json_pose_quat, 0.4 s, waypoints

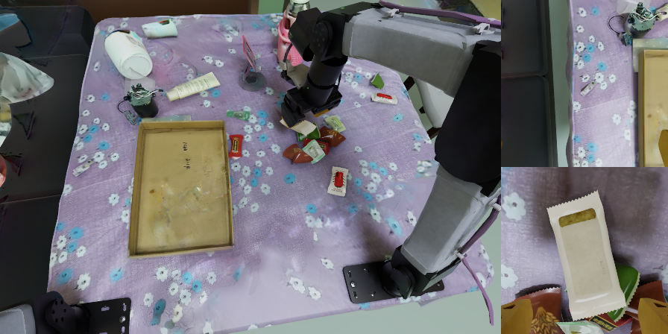R 374 -191 65, 3 0 -100, 35 -94 1, 61. L 275 347 319, 49 -1 -87, -2 -100 0, 93. Camera 29 12 559, 41 -10 -90, -13 -99 5
{"right": {"position": [0.374, -0.191, 0.065], "rotation": [0.002, 0.984, 0.176, 0.016], "gripper": 0.061}, "left": {"position": [0.275, 0.347, 0.319], "rotation": [0.005, 0.967, -0.010, 0.255], "gripper": 0.093}}

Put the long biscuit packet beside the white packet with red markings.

{"right": {"position": [0.398, -0.178, 0.058], "rotation": [0.002, 0.954, 0.300, -0.007], "gripper": 0.062}}
